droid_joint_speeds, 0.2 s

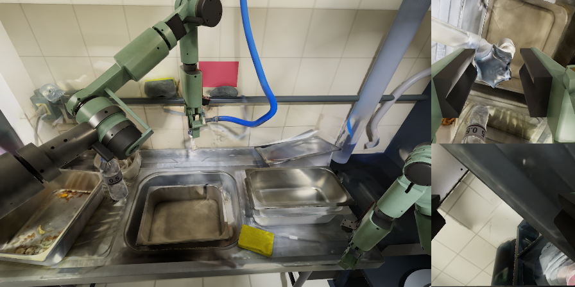R joints 120 -67 -80 -121 54 145 -4, 385 -391 197, 0 4 -100, 71 -70 -3, 75. L joints -14 108 -71 -26 -37 118 20, 664 64 437, 0 0 -100, -94 -35 0, 34. Torso joints 643. Base. Camera 99 0 801, 80 -1 -60, 0 -100 2

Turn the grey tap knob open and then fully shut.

[0.00, 0.00, 0.00, 0.00, 0.00, 0.00, 0.00, 0.00, 0.00, 0.00, 0.00, 0.00, 0.02, -0.01, 0.00, 0.69, 0.000, 0.000, 0.000, 0.00]
